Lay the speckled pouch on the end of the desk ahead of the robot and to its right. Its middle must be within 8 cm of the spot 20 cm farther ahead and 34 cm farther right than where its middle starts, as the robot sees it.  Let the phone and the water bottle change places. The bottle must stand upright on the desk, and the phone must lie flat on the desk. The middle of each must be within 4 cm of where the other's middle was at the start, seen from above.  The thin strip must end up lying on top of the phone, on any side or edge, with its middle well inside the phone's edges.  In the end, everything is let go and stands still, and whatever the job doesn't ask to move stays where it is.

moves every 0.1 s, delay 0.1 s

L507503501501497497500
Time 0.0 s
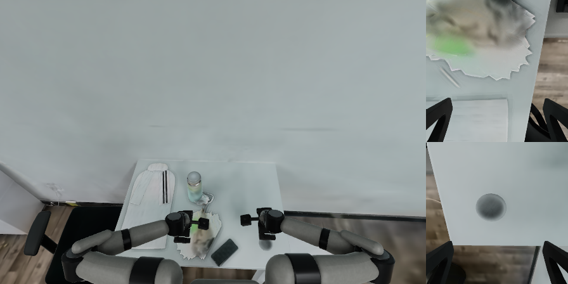C549 R551760343501600500505500600089e603671288 L462758343502600498496498400089e402671295

R501500502 L513507501501494495500
R501500502 L529516501502489489500
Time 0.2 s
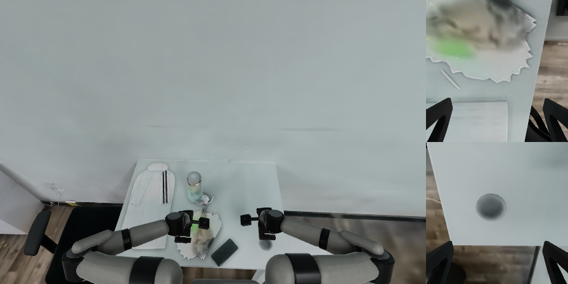C549 R551760343501600500505500600089e603671288 L463758344505600499499499400089e402673296

L543523500503485484500e503539514
L551530494503482481500e504551511
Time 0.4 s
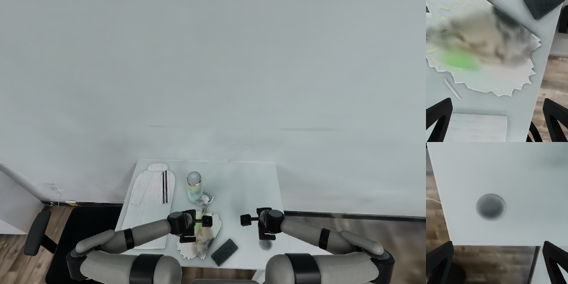C549 R551760343501600500505500600089e603671288 L470761345514599503507502400089e402679298

L550532492503480481500
L548534489504478483500
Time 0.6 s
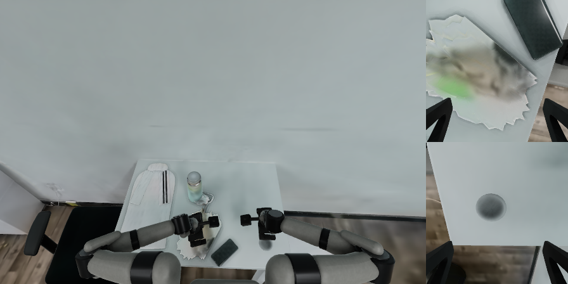C549 R551760343501600500505500600089e603671288 L481766345528596509521503402089e403690299

L550537479504478483500
L547537473504479484500e517564476
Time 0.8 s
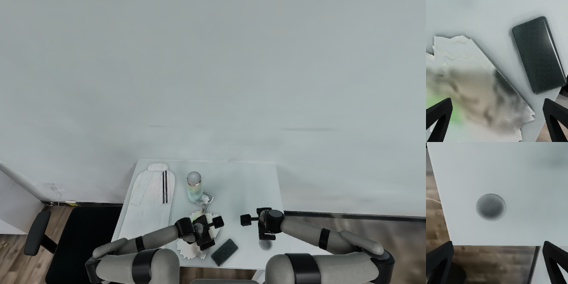C549 R551760343501600500505500600089e603671288 L490772344536591519537505407089e405704297

L544535473504480485500e520556470
L528526482503485491500
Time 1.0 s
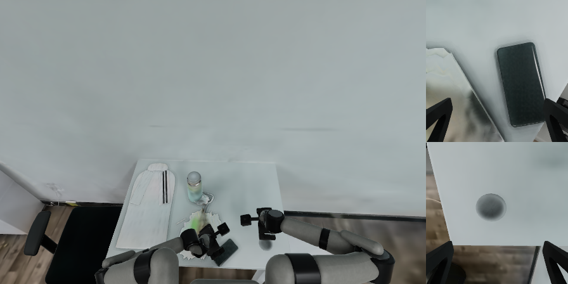C549 R551760343501600500505500600089e603671288 L500779338544586528551502414089e409717291

L518519487502490494500
L508508495502495498500
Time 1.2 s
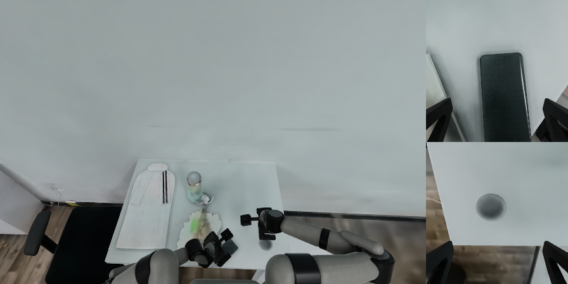C549 R551760343501600500505500600089e603671288 L505784334546582533559500419089e412726285

L503503496
hold
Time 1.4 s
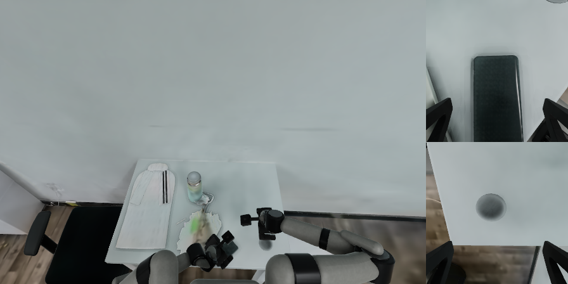C549 R551760343501600500505500600089e603671288 L507785333547581535561499421089e414730281

L497501502
L497501502
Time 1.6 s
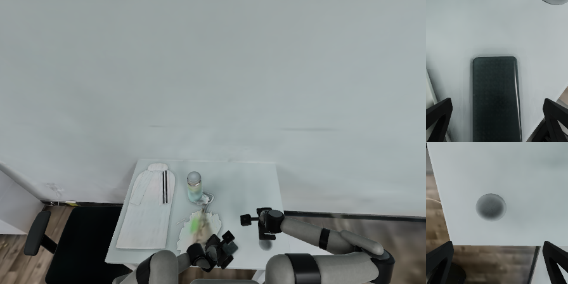C549 R551760343501600500505500600089e603671288 L507784333547581535561499421089e414730281

L497501502
L498501501
L499501501
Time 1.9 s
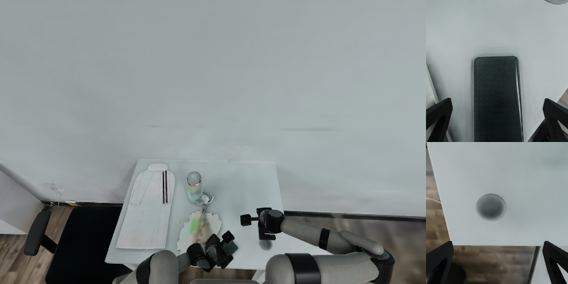C549 R551760343501600500505500600089e603671288 L506785333546581535561500421089e414730281

hold
hold
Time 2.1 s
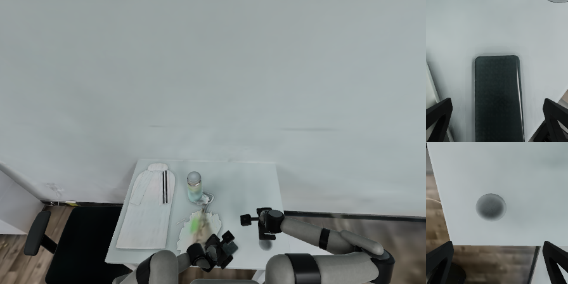C549 R551760343501600500505500600089e603671288 L506785333546581535561500421089e414730281

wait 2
L500509500
L500518500500501500500
L502524498
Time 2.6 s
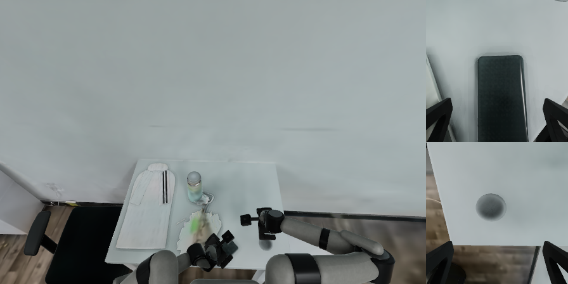C549 R551760343501600500505500600089e603671288 L505787335544582537562502421089e414730281

L506523495498502498500e507510490
L506517496498501498500e507511488
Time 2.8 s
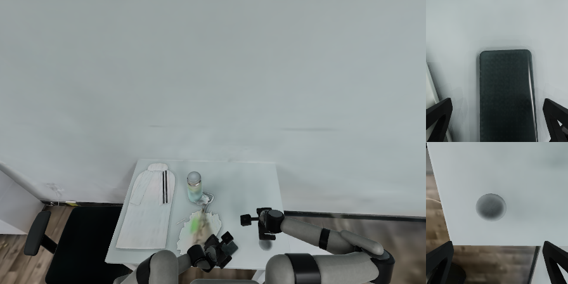C549 R551760343501600500505500600089e603671288 L505791335544582537561503421089e415731280

L505513495
L504507496
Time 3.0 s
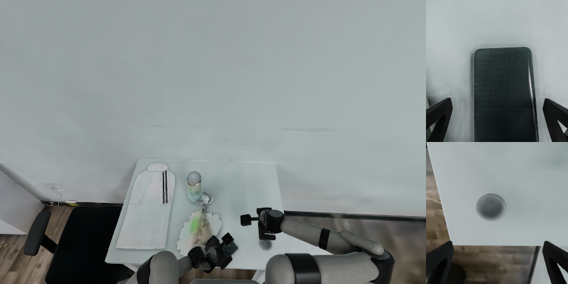C549 R551760343501600500505500600089e603671288 L506794334545582536561502421089e416733278

L503503498
L504500498
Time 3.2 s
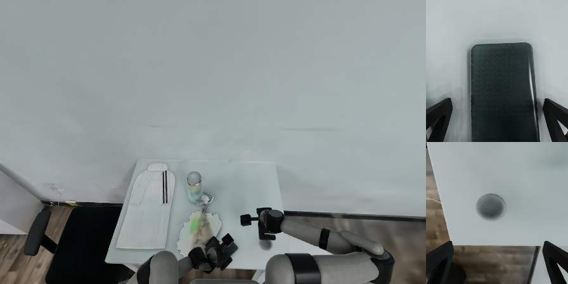C549 R551760343501600500505500600089e603671288 L506796334544582536561502421089e417733278

L503500498
L503500498
L503500498
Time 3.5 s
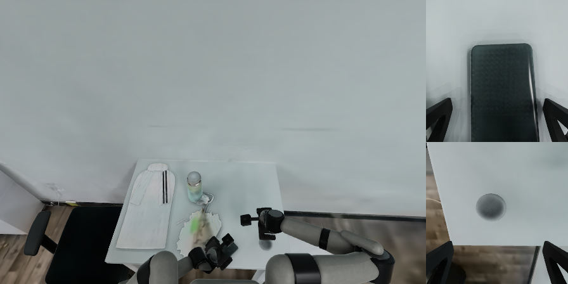C549 R551760343501600500505500600089e603671288 L506796334545582536561501421089e417733278

L502501498
hold
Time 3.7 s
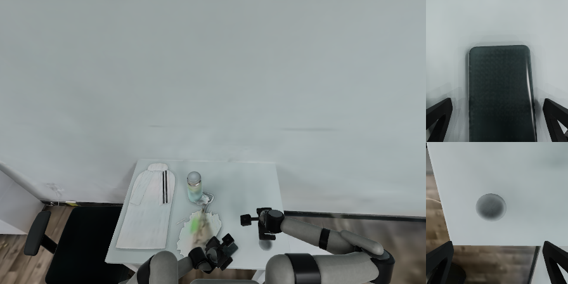C549 R551760343501600500505500600089e603671288 L506795334545582535561501421089e417734278

hold
hold
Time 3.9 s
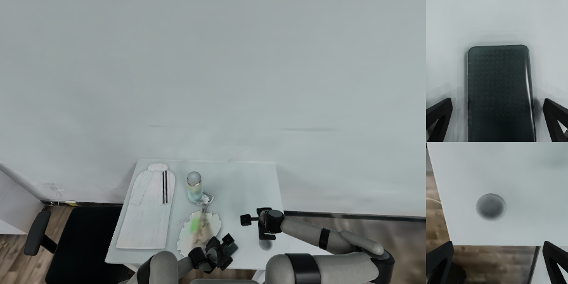C549 R551760343501600500505500600089e603671288 L506796334546582535561500421089e417734278

hold
L500500500500501500460
L500500500500501500460
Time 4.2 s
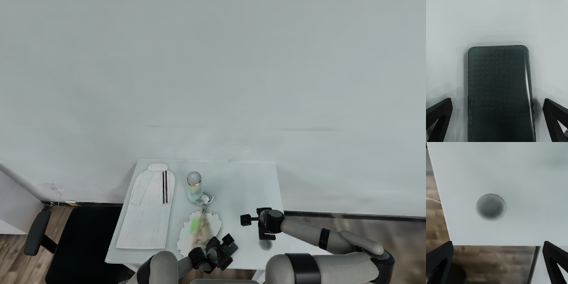C549 R551760343501600500505500600089e603671288 L506796334546582535561500420082e417734278

L500499501501500500460
L500500501501500500460
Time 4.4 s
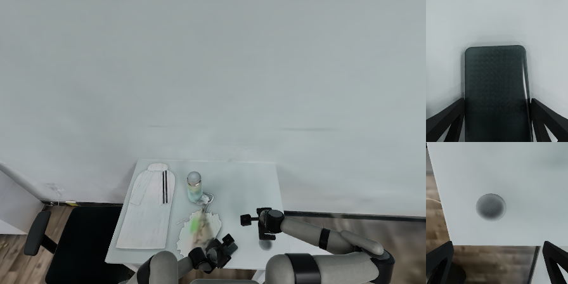C549 R551760343501600500505500600089e603671288 L507796334546582535560500420064e417734278

L500499501501500500460
L500499500500500500460
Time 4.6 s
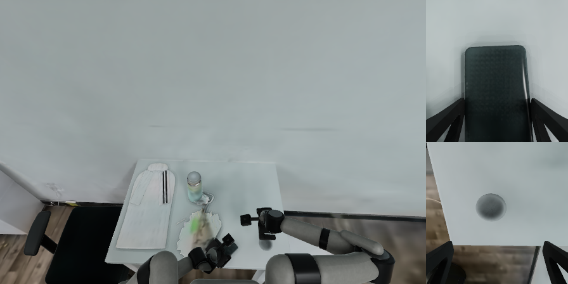C549 R551760343501600500505500600089e603671288 L507796334546581535560500420064e417734278

L500490500
L500481500
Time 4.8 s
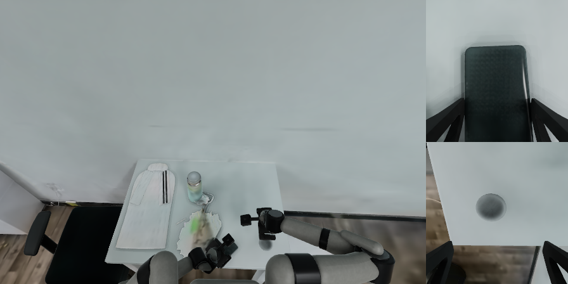C549 R551760343501600500505500600089e603671288 L507795334546581535560500420064e417733278

L494471504
L486467509e490492498
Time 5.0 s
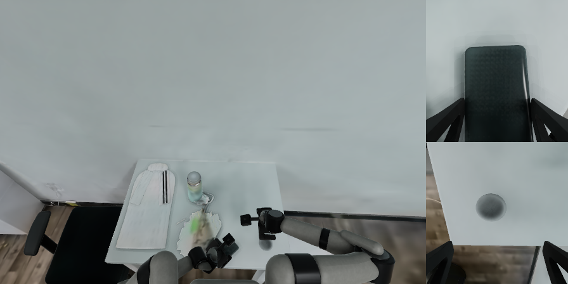C549 R551760343501600500505500600089e603671288 L507791333548581534560499420064e416733278

Re496491502 L465474521e477478500
Re495489503 L454484524
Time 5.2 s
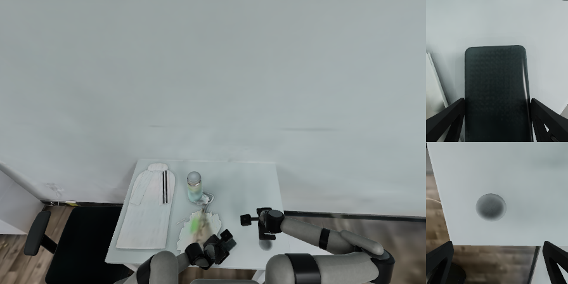C549 R551760343501600500505500600089e602671289 L503784337547581536561501420064e413730279

R490499504501499501500 L444492525499502501490
R480500505501497503500 L443489529
